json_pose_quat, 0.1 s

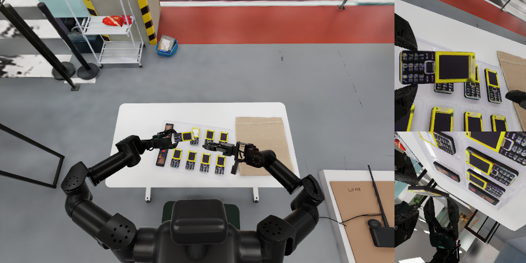R 476 -24 167, 27 93 -26, -49 37 79, 41. L 535 146 123, 46 -57 -69, -87 -15 -46, 55. Camera 66 -10 1243, 42 3 -91, 3 -100 -2
{"right": {"position": [0.476, -0.024, 0.167], "rotation": [0.262, -0.131, 0.784, 0.548], "gripper": 0.041}, "left": {"position": [0.535, 0.146, 0.123], "rotation": [0.041, 0.648, -0.650, 0.395], "gripper": 0.055}}

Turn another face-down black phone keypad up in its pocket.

{"right": {"position": [0.473, -0.022, 0.166], "rotation": [0.259, -0.131, 0.783, 0.550], "gripper": 0.042}, "left": {"position": [0.541, 0.138, 0.112], "rotation": [0.039, 0.762, -0.537, 0.359], "gripper": 0.048}}
